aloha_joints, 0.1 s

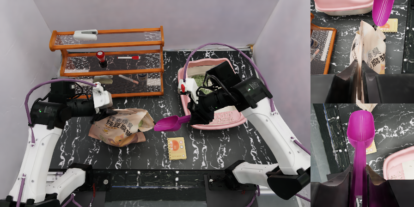R joints 31 72 86 -77 -35 -34, 163 -112 276, 4 68 -73, 97 -21 -14, 20. L joints -7 57 70 -63 55 55, 190 159 286, 27 -86 -44, -96 -20 -19, 7. Camera -166 10 934, 51 1 -86, 0 -100 -1
[-0.129, 0.988, 1.229, -1.100, 0.958, 0.962, 0.08, 0.544, 1.250, 1.509, -1.342, -0.617, -0.586, 0.24]

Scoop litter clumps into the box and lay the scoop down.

[-0.134, 0.995, 1.228, -1.106, 0.937, 0.958, 0.00, 0.671, 1.374, 1.667, -1.342, -0.482, -0.438, 0.00]
